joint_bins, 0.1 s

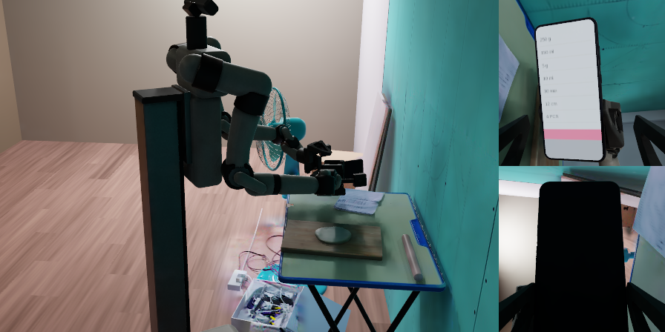R joints 20 -2 9 -103 63 57 -17, 522 -42 126, 68 72 -11, 0 -16 -99, 76. L joints -4 8 3 -76 45 67 -54, 526 22 141, 31 -95 0, -10 -4 99, 89. Torso joints 720. Base. Camera -560 -1593 835, 40 85 -34, 90 -43 0

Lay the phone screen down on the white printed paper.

122 133 124 130 119 126 128 183 119 136 117 135 117 119 109 254 128 128 128 128
